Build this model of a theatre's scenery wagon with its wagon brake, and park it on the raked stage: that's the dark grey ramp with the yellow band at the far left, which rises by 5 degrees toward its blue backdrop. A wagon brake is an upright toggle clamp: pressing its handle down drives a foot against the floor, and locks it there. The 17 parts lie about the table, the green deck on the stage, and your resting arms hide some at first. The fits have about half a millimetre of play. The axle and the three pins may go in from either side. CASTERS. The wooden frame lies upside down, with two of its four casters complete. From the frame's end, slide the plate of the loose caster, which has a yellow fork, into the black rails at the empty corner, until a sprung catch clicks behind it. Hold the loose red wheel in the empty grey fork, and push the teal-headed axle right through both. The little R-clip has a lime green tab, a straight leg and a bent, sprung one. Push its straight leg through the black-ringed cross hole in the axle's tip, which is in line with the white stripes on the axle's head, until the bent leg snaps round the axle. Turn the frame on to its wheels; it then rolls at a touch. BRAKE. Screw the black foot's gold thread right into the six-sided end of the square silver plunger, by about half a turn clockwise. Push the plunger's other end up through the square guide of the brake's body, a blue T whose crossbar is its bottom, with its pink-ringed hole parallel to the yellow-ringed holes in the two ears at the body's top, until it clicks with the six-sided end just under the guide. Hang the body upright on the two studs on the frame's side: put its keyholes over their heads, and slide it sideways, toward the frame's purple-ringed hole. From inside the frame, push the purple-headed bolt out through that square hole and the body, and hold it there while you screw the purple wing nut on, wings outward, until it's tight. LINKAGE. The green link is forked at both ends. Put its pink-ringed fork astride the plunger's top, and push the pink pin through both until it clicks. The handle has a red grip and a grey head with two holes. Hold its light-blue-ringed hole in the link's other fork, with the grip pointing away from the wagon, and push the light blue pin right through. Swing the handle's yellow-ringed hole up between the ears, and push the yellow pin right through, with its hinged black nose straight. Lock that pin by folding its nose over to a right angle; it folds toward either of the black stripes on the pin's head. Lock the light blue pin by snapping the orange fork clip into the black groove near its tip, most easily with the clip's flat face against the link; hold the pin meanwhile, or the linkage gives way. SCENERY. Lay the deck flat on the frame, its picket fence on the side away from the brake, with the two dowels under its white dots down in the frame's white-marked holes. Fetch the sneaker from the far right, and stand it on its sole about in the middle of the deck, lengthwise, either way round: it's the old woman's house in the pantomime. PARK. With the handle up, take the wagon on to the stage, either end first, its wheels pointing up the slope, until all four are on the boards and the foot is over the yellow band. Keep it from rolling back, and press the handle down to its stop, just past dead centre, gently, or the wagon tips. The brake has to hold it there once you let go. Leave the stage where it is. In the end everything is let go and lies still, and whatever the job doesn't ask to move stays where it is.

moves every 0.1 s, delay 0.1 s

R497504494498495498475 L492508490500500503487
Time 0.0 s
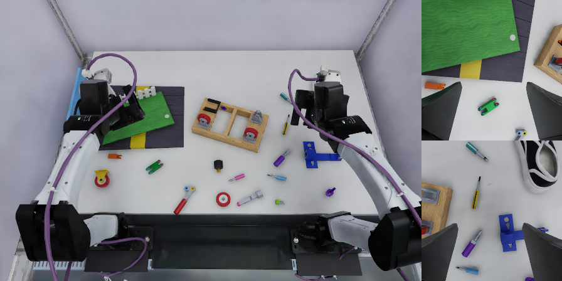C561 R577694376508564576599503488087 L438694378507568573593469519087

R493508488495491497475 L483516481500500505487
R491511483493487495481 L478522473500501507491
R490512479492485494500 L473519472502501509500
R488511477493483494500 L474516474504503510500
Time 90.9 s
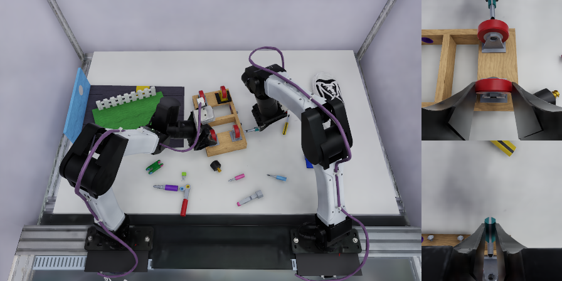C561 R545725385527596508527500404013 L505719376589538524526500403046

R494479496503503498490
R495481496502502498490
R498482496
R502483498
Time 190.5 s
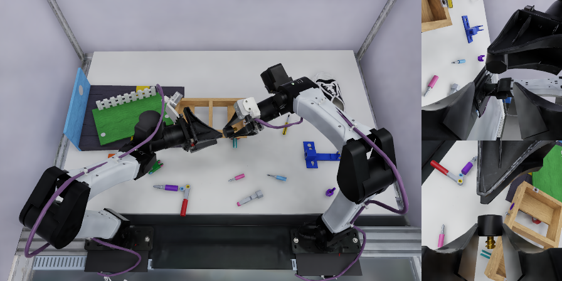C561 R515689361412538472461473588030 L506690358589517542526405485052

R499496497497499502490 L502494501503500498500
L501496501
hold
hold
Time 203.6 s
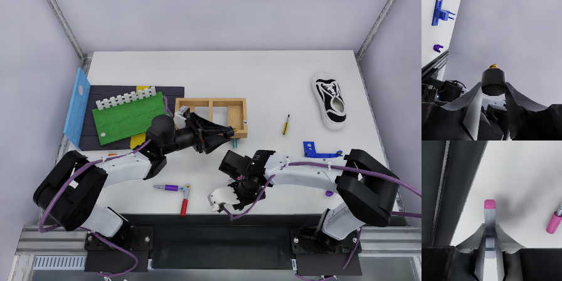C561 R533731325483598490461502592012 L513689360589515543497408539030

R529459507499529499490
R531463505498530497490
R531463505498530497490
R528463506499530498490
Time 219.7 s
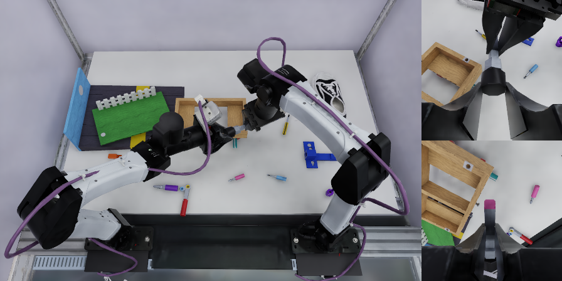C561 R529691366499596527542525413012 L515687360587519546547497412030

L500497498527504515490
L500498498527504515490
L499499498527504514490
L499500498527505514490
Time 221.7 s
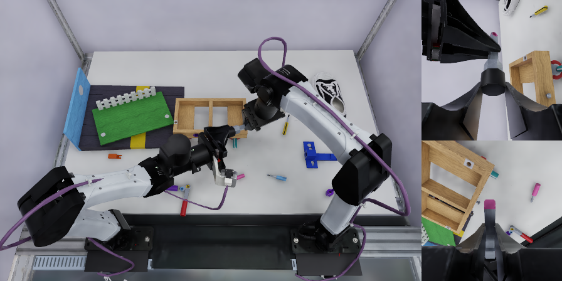C561 R529691366497596527542526413012 L516687358586517548492598480030

R502501501 L501502498527504513490
L501503498527504513490
R501501501 L501502498520503510490
L500502498513502507490
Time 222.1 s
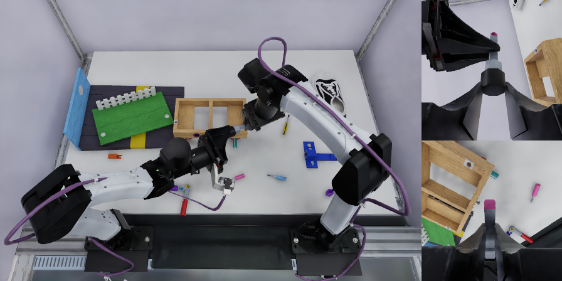C561 R529691366497596527542526413012 L516688358586516548481598502030

L500502498506501503490
L500501498503501501490
L500501498
L500501498
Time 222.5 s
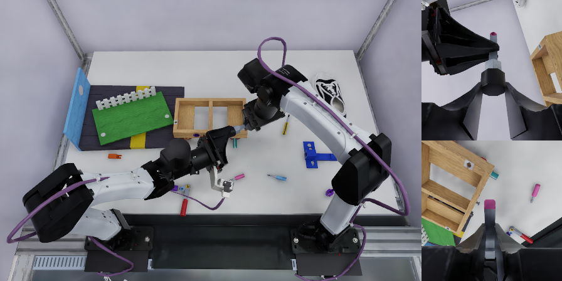C561 R529691366498596527542526413012 L516688358586516549476597510030

hold
hold
hold
hold
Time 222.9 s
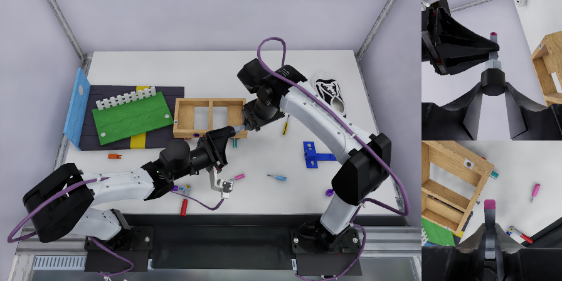C561 R529691366498596527542526413012 L516688358586515549477597511030

hold
L500501500499500500517
L501501500499500500517
L501501500499500500515
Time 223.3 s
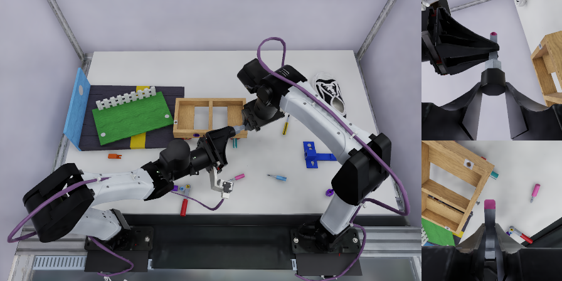C561 R529691366498596528542526413012 L516688358586516549476597511038

hold
R498499499
R498499499
R498499499
R498499498
R498499498
R498499498 L500499500493499497500
R498499498 L500498501486498494500
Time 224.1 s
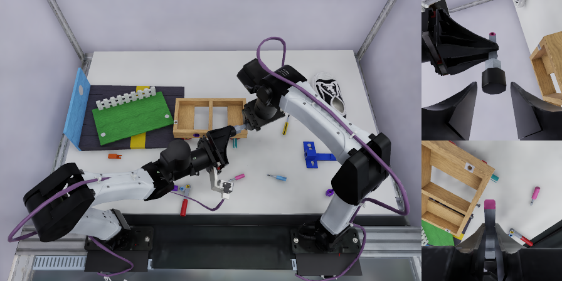C561 R530691366499596528542526413012 L516689358586516549477597510046

R498499499 L501498501481497491500
L501495501478496489500
L502490501477496487500
L501490500476495487500
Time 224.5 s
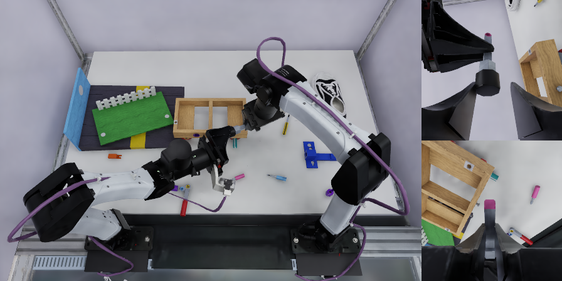C561 R529691366499596528542526413012 L516690358586518549485598491046

L501490500475495487500
L501490500475495487500
L501491501475496487500
L501491501475496487500
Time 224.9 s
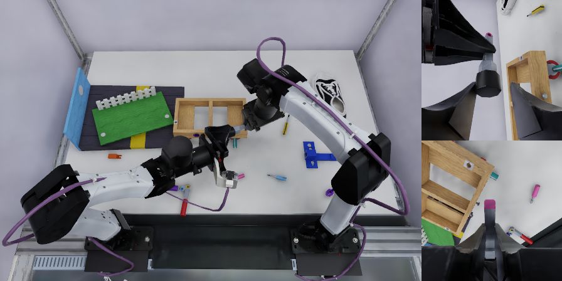C561 R529691366498596528542526413012 L516689358585518548496596471046

L500491501475496487500
L501491500475496487500
L500491500481497490500
L499492500488499493500
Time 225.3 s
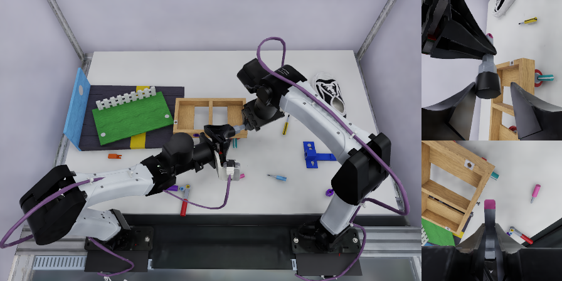C561 R529691366498596528542526413012 L517689358585519549508587452046

L499492499493500496473
L499492500496501498473
L499493499497501499480
R500499502 L499495499498501500488
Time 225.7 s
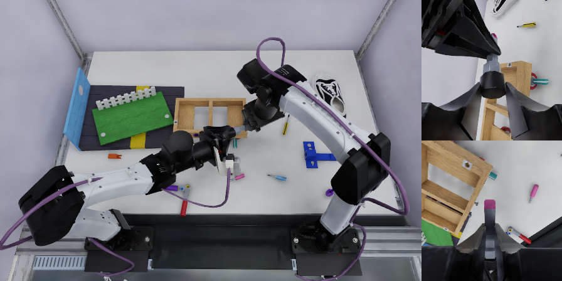C561 R529691366498596527543525413012 L517688359585518549513583446032

L499496499499501500488
R500499502 L500496499500501500488
R501499502 L500496500
R501499502 L500497500
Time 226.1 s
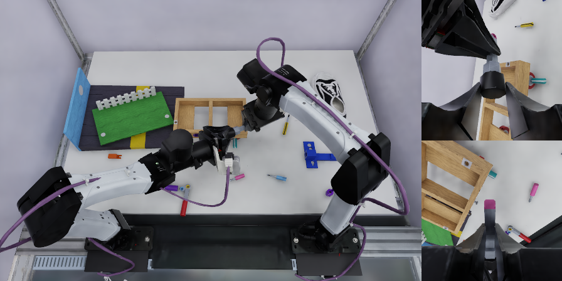C561 R529691365498596526543525413012 L516688358585520548512582444032

R501499502 L501497500
R501499502 L501497500
R502499502 L501497500
R502499502 L501497500
R502499502 L501497500
R501499502 L501497500
R501499502 L501497500
R501499502 L501497500
R501499502 L501497500
R501499502 L501497500
R501500502 L501497500
R501499502 L501498500
R501500501 L501497500
R501499501 L500497500
R501500501 L500498500
L500498500
L500498500
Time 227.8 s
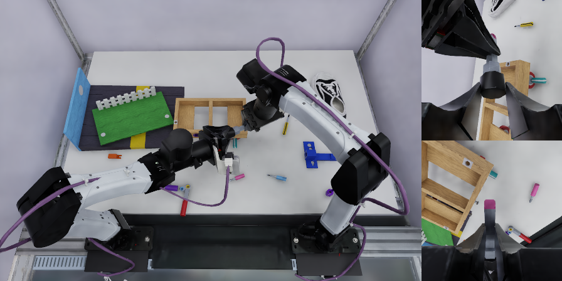C561 R529691366498596527543525413012 L516687359585520548512582444032

L500498500
L500498501
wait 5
R501501500
R501501500
hold
L500500499503501501490
L500500499506501503490
L500500499509502504490
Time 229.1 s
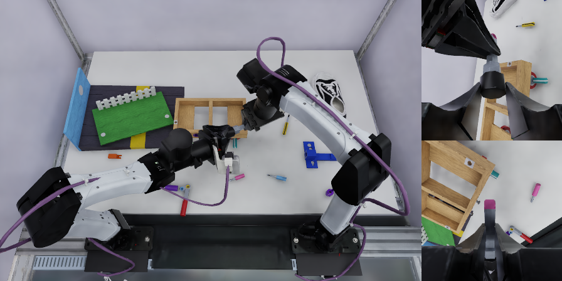C561 R529691366497596528542526413012 L516687359585519548512583445031

R501502499 L500501499512502505490
R501502499 L500502499513502506490
R502502499 L500502499514502506490
R502502499 L500502498514502506490
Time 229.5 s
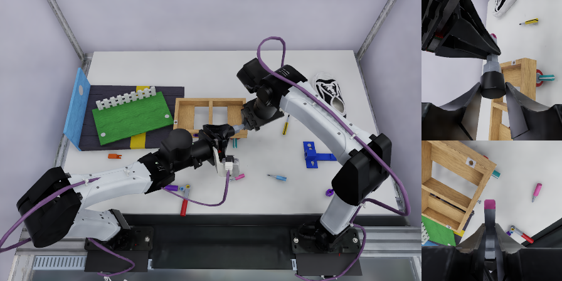C561 R528691366497596528542527413012 L516687359585519548506588453031

R502502499 L501503498515502506490
R502502499 L501503498515502506490
R502502499 L501502498515502506490
R503502499 L501503498515502506490
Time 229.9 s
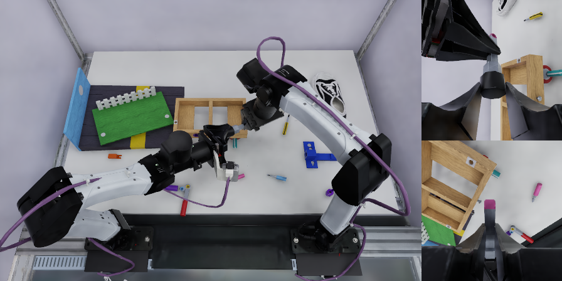C561 R528691366497596528542527414012 L516687359585519548501592462031

R503502499 L501503498515502506490
R503503499 L501503498515503506490
R502502499 L501503498515502507490
R502502499 L501504498515502507490
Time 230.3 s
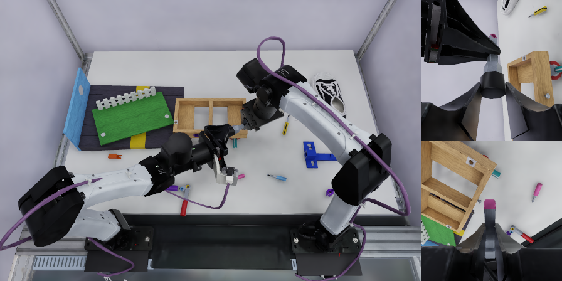C561 R528691366497596529542527414012 L516687359585518549495596472031

R503502499 L501504498515502507490
R502502499 L501504498516503506490
R502502499 L501504498516503507490
R502502499 L501504498516503507490
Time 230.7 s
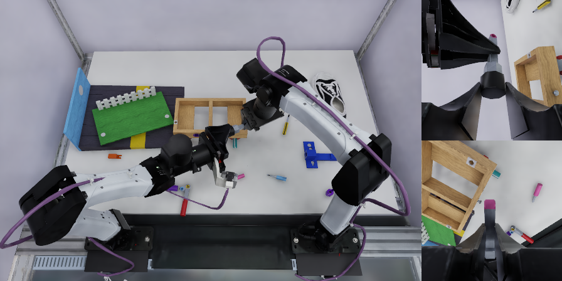C561 R528691366497596529542527414012 L516687359585518549489598484031

R502502498 L500500500500500500490
R502502498 L500500500500500500490
R502502498
R501502499
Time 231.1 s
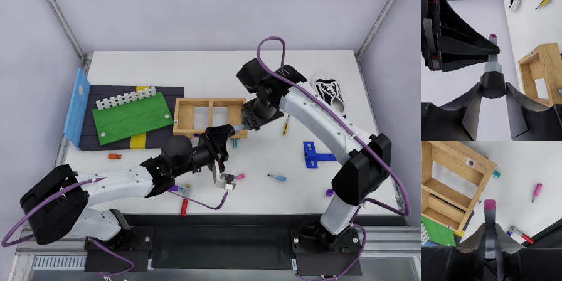C561 R528691366497596529542527414012 L516687359586518549486598489031

R500501500
R500500501500500500490
R499500501501500500521
R499500502501500500521
R499498501501500500519
R493496495499498502500
R490484487497497505500
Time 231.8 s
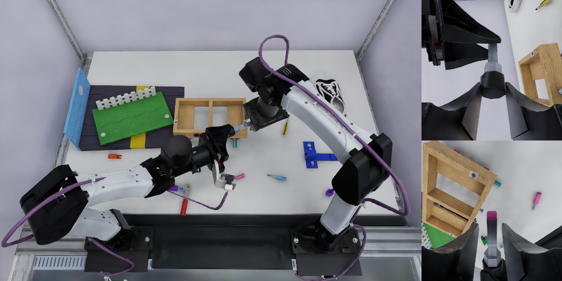C561 R532691368502595531541527413032 L516687358586518548486598489031

R491471483497498506500
R504475483495501508520
R518487483492503510520
R530501482489505512515
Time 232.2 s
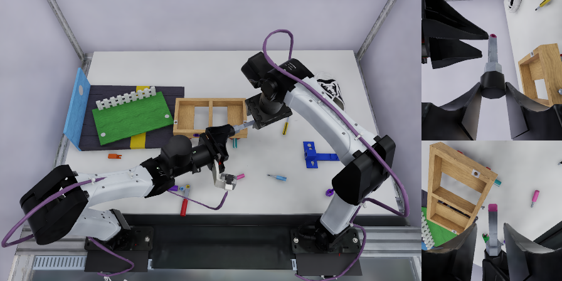C561 R534686368503595531539528412044 L516687358586518548486598489031

R520502480490503512500
R513505479492500514500
R508508480492499515500
R514514481492500516500
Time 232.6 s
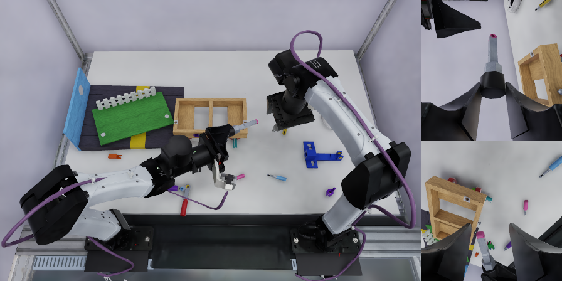C561 R549689367505597523527521406051 L516687358586518548486598489031

R508508488494499515500
R505510490496498515500
R503512492497497516500
R509519490496499517500
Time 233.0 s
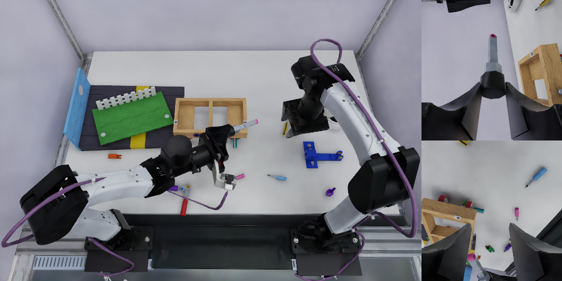C561 R559694365502599515519514403051 L516687358586518548486598489031

R504512493498499515500
R501513495499498515500 L499499501497500499490
R500514497500498516500 L499498502493500498490
R505521496499499516500 L498497503490501497490
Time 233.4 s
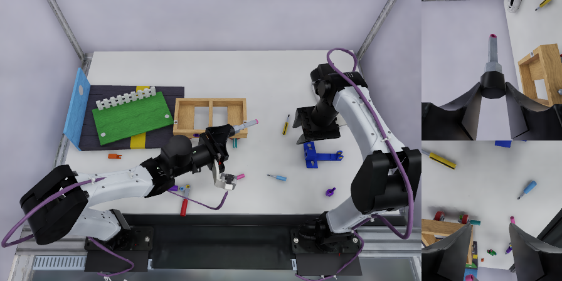C561 R569701364498600508511509401051 L516687359586517548487598488031

R502515497500499515500 L499499501490502498490
R500517499501498514500 L497502501487502499490
R499520501501498514500 L497505500484503499490
R504528500499499515500 L497505500482503499490
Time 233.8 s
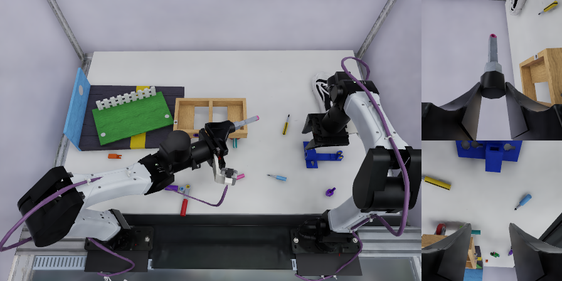C561 R578709363493600506504506400051 L516684360587517547492598479031

R500523501499499514500 L497506499484503499490
R499524502500498514500 L498507498483504499490
R499525503501498514500 L498508498482504499490
R505530502500500514500 L497507499480504498490
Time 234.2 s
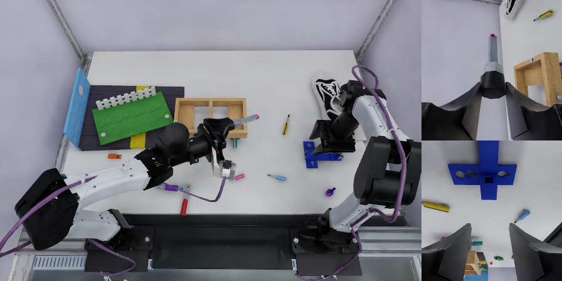C561 R584717362490599501499501400051 L516682361588519544495595469031

R501525502501500513500 L497506498484503499490
R491513504503497512500 L497506498480504498490
R481501506505495511500 L497505498476505497490
R478496507506495510500 L496502500472505495490
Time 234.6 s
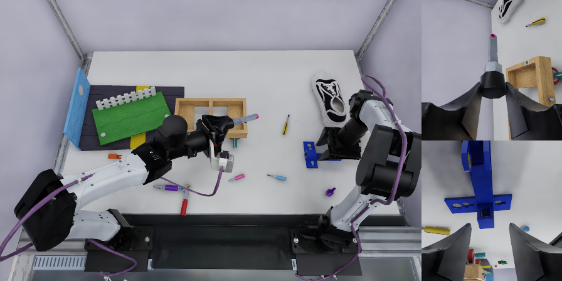C561 R591725362487599498495498400051 L515681362589521540500589454031

R478496506505496510500 L496502499470506495490
R478496505504496510500 L497507496468507495490
R478496504504496510500 L498511495466507496490
R480497503503497509500 L498513496465507496490
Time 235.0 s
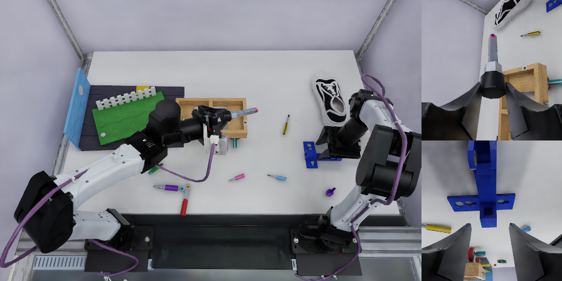C561 R590725362486599499496499400051 L513675365592519535507578438031

R483497502503497508500 L499515496464508496490
R486497502502498506500 L498514495464508496490
R491497502502499504500 L498512495464508496490
R496498501 L498510494464508496490
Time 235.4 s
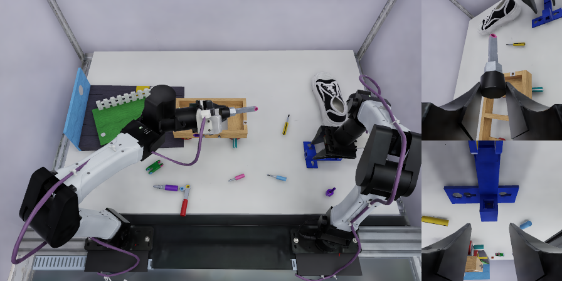C561 R586724363479598501499501400051 L512673367595520525510556418031

L497509494464508495490
L497509494464508495490
R502498500 L496510494464508495490
R502499500 L497508495464508495490
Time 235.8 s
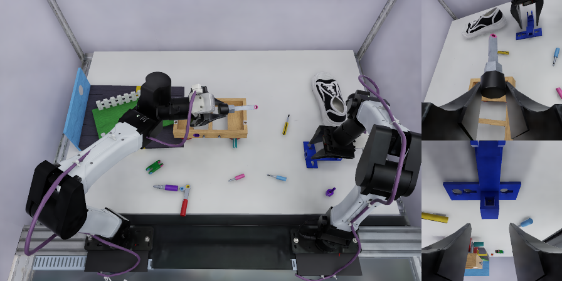C561 R586724363478597501499501400051 L511671369597517517511531406031

R502499500 L497505495464507494490
R502499500 L497503496465507494490
R502499500 L497501497466507493490
L497499498468507493490
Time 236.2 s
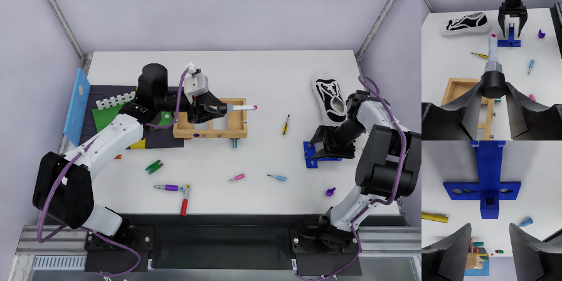C561 R586724363478597501499501400051 L510671370598514510509505401031

L496498499469507493490
L497500498476506495490
L496499498476506495490
L496498499476506494490
